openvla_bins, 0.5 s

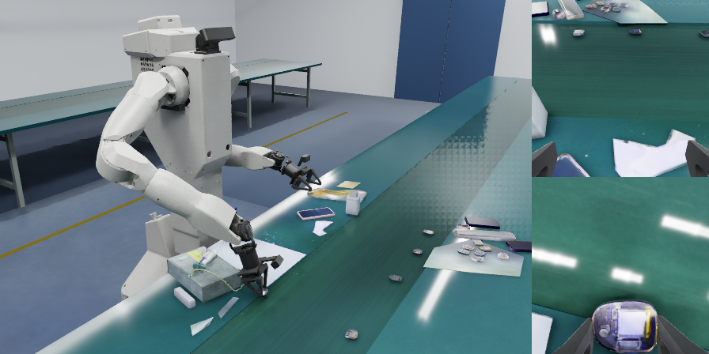R -15 367 1566, 33 92 22, -32 33 -89, 42. L 209 37 2064, 78 53 -34, -54 28 -79, 89. Camera 904, 0 -94 -34

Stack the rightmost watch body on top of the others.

110 84 170 127 101 119 97 128 128 128 128 128 128 252
